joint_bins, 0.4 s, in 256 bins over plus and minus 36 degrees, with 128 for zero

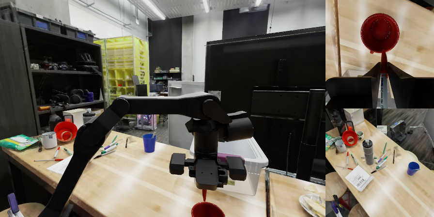R joints -52 120 119 -82 -12 109, 288 -316 145, 23 3 -97, -33 94 -5, 9. Camera -113 -427 442, 83 52 -19, 53 -85 0

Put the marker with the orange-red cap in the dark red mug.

122 130 123 138 120 133 0
